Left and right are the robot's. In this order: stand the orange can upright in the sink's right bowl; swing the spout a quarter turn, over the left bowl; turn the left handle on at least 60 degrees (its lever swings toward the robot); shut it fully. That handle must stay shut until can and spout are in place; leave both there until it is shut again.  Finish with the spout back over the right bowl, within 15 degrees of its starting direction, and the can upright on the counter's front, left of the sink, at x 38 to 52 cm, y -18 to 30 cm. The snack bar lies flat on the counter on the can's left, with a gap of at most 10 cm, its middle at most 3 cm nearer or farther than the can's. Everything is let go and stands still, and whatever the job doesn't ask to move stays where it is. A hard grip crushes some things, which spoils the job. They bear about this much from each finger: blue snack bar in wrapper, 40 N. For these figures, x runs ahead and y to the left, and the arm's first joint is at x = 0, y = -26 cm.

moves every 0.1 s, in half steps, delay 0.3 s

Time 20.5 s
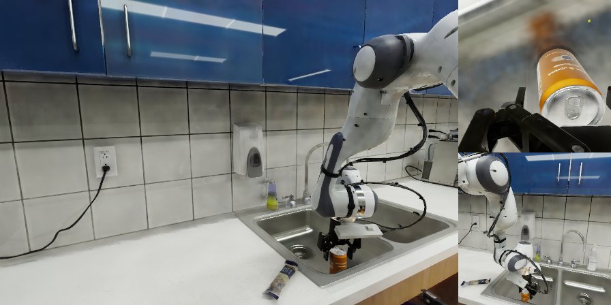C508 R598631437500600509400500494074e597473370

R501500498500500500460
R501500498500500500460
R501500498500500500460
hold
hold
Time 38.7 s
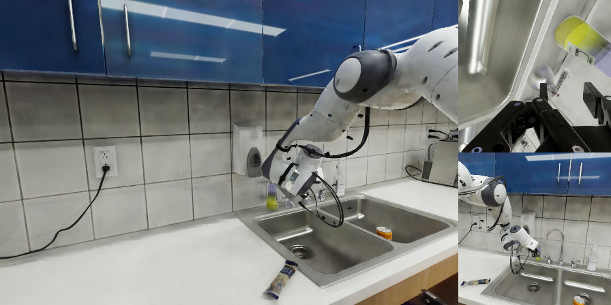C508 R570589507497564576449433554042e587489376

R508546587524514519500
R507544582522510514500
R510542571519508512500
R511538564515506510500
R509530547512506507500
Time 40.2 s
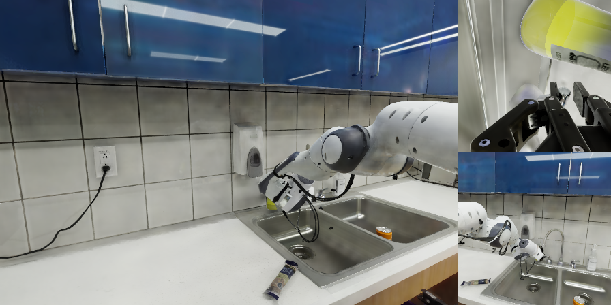C508 R570601528496553585467419548021e585524382

R503508502
R503506500
R503502500
R506498499
R506496499
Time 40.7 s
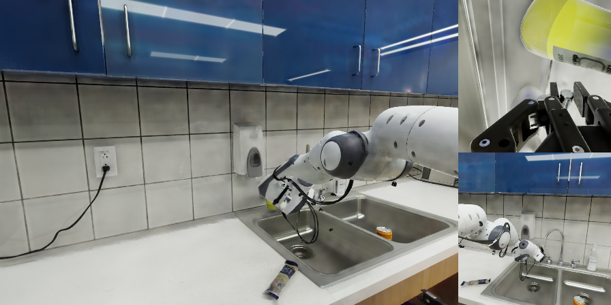C508 R569602529496551586469418548021e585526382

R504496498
R502498497
hold
hold
hold
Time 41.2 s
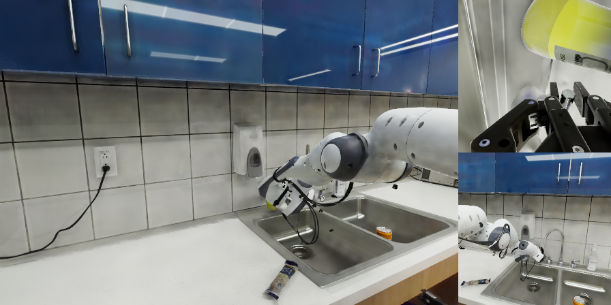C508 R570602529497550586468418547021e585527382

hold
hold
hold
hold
hold
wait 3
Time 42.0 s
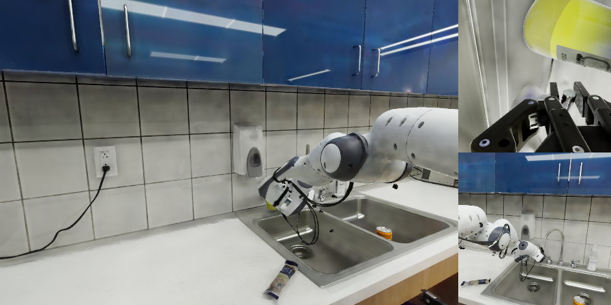C508 R570602529497550586468418547021e585527382

hold
R505502497
R509508492500498497500
R514510485500494487500
R519510479500490480500
R524510476502484466500
R529512472500480454500
R534512473499476446500
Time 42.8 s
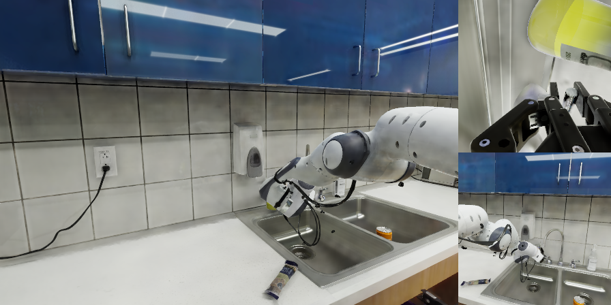C508 R571602528497549587464418545021e587526383

R538512474498474440500
R543512475497472436500
R544512476498472435500
R544512479499472433508
R543510481499472433508
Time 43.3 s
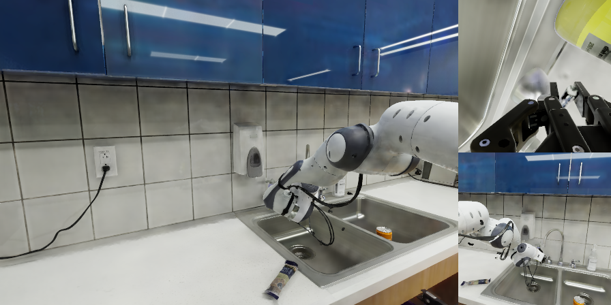C508 R575601525499547588432435534021e589521383

R540504485498474440508e478482496
R533500490498478445500e475482493
R528496494499482456500
R524492496498488463500
R514492498500490474500
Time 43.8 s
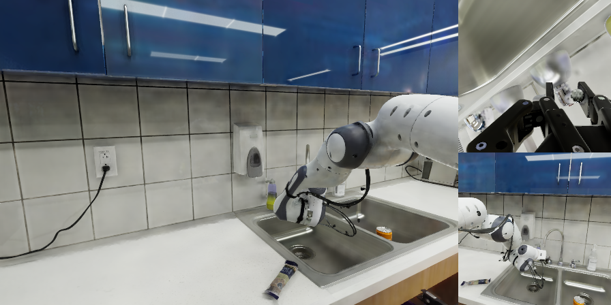C508 R582602522501547588411461522031e589518383

R508494499499494482500
R503494500500496487500
R502494501500498490500
R499494502500498490500
R499494502501498493500
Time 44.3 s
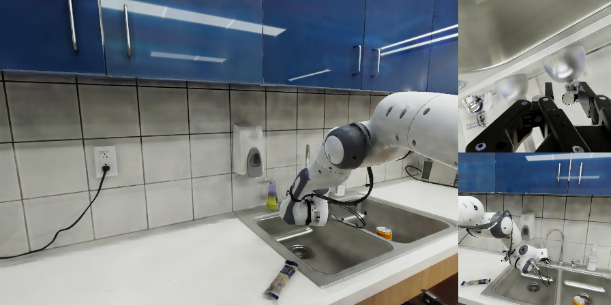C508 R585602522503547588406472518031e587517383

R499496502499498494500
R499496502
hold
hold
hold
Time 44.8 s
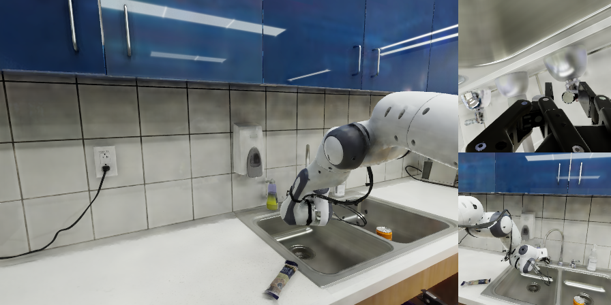C508 R585601522503547588404475516031e587517383

R497504500
R497504500
hold
hold
hold
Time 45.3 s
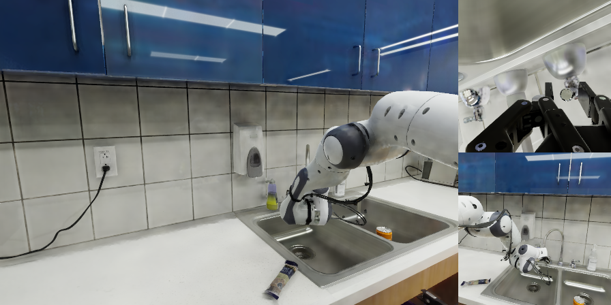C508 R585601522503546589404476516031e586516383

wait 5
R495496503
R488494506
R482492506502502501500
R478490508
R475492509502502507500
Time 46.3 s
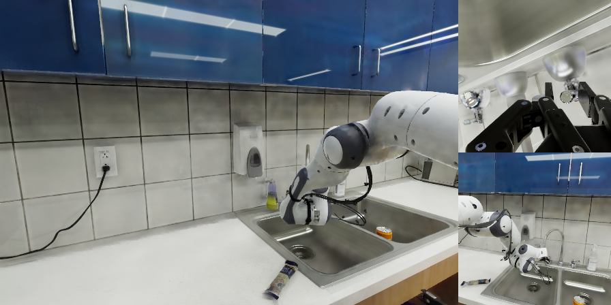C508 R584601522504547588405476517031e586516382

R477494507501502511500
R475496509501508524500
R470496509500516538500
R467498512500522551493
R469498514500526558493
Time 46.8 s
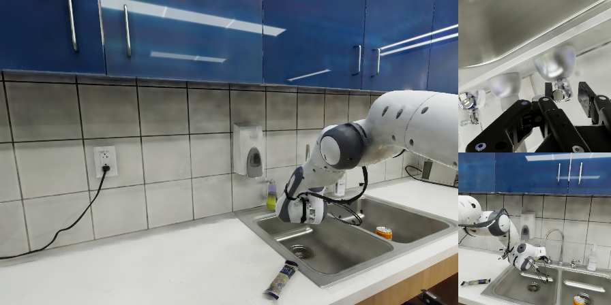C508 R581601522504548588406472519031e584516382

R475498519499528563492
R483498522501528564500
R487498526501530564500
R489500527501532564500e512532504
R491500531502532562500
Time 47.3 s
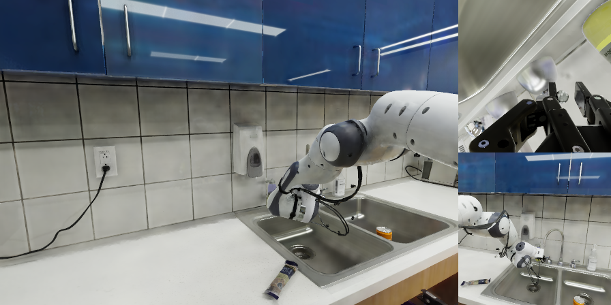C508 R574601522501550586423445533021e584516382

R488500534503530558500
R490502535503526551500
R494502536502522542500
R498502534504516534500
R500502536506512525500
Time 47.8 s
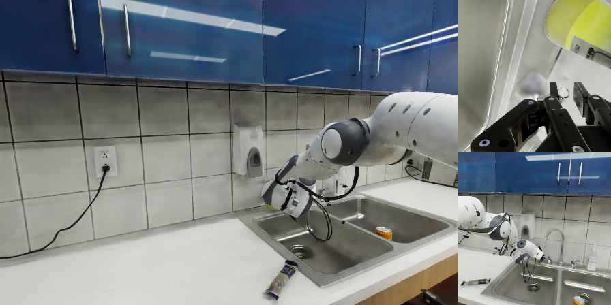C508 R571600525498553585456423547021e585518382

R501502534506510518500
R502504532506510515500
R502502532507508511500
R501502534508506506500
R501500528508504503500
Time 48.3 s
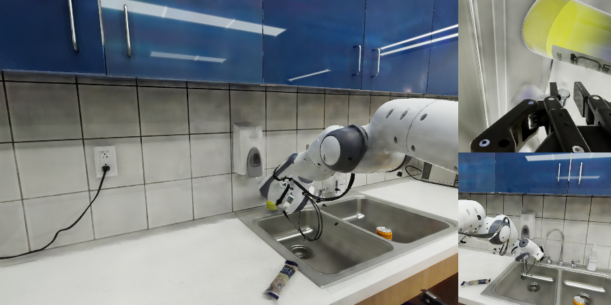C508 R569601529496554584467420550021e584523382

R500498523508504503500
R499496517509504505500
R500494516509502505500
R502494514508502503500
R502492514508502503500
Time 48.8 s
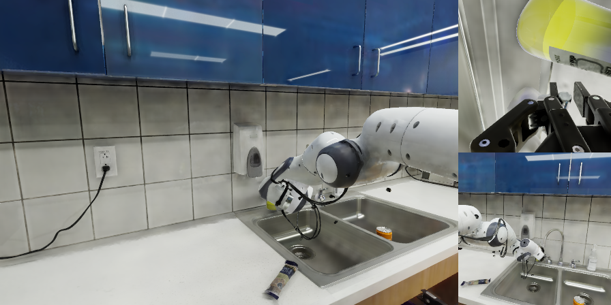C508 R569602531497554584469420551022e581528381

R503492512508502503500
R504490511506502502500
R505490509
R505490507
R505490507
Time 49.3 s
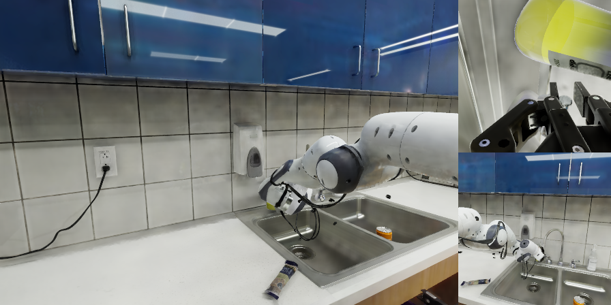C508 R569602532496553585471418549022e581531380

R505488504
R503488502
R503490502
R503488502
R507488491501500498514
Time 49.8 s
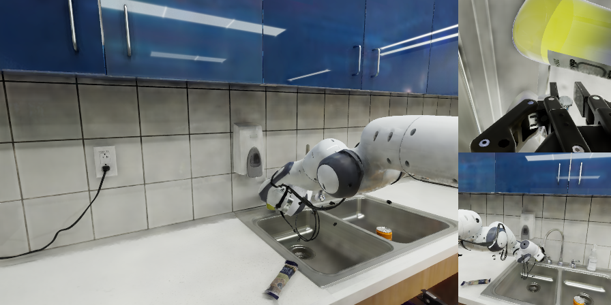C508 R569602532496552585471418549022e582532380

R512488479501500498515
R513482457496498492512
R509486436488494486500
R496482411477490477500
R485474389471486469500
R487466365468478460524
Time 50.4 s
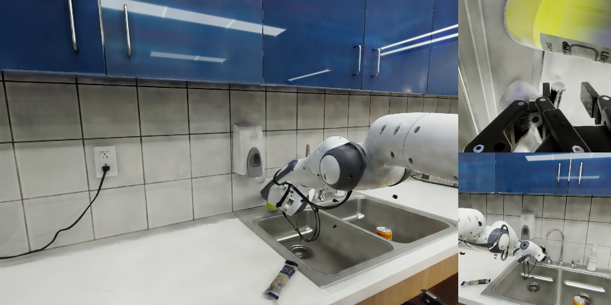C508 R573599532498548588470416545036e584527381

R495460344469472453524
R510464325467468448521
R524476310466464446512
R528484299466462443500
R531484295467460441500e488322412
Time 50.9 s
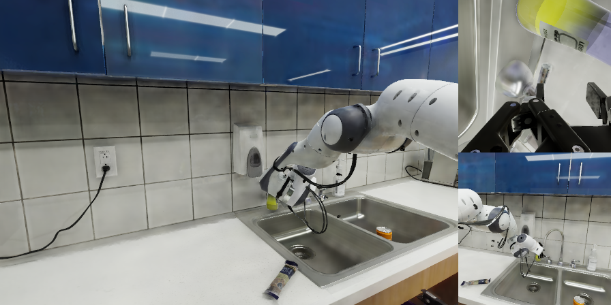C508 R572589521500555584448429547057e584504380

R528474306467460441500
R529466314469460443500
R530458335474458446500
R534456356480454448500
R546452383487452452500
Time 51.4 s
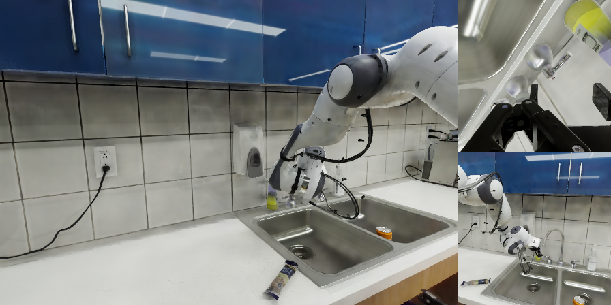C508 R577580497505564577416461537060e584478369

R554450405491450453500
R552448431496452456500
R545450452498454458500
R526460477498468470500
R510470497496480482500
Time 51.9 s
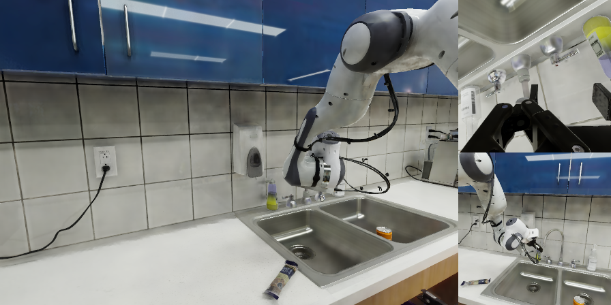C508 R585569488503564577402487515060e586465361

R495484513493488489500
R488494529491490493500
R487498536491492495500
R492504539491494495500
R494516523491494495500
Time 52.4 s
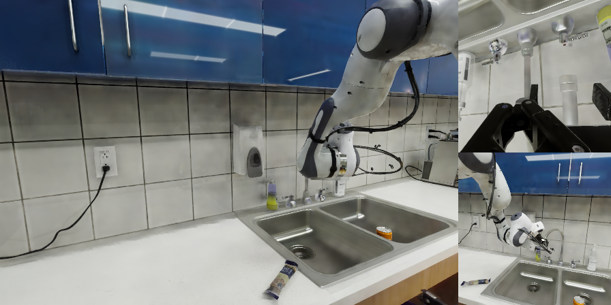C508 R590560492501562579400498503060e592461359

R495526506491494495500
R493532492491494495500
R492532484491494495500
R491530483490494497500
R491528483490494497500
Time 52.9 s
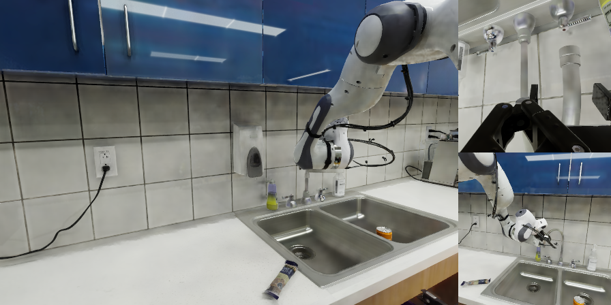C508 R590557500501561579400498503060e592463360

R491522483492496497500
R494514485
R496508489
R497506490
R499502492
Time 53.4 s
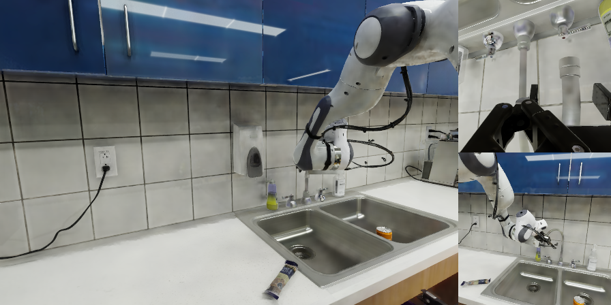C508 R589560498501564577400500501060e592463361

R499500494
R499496494
R498496496
R500494497
R500494497
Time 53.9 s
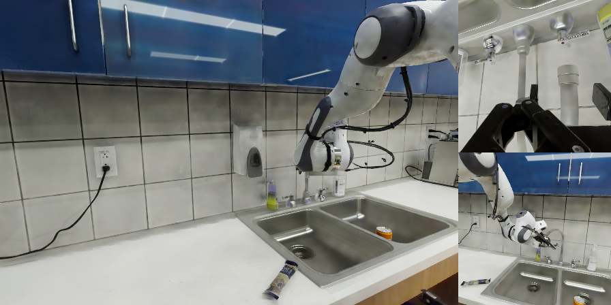C508 R589561498500565576400500500060e592463361

R502494497
R502494497
R504496498
hold
hold
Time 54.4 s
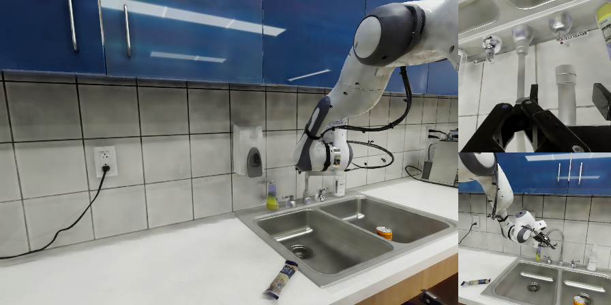C508 R588560497500565576400500501060e591463360

hold
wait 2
R499500502500500500464
R499500502500500500464
R500500500500500500467
R500500500500500500477
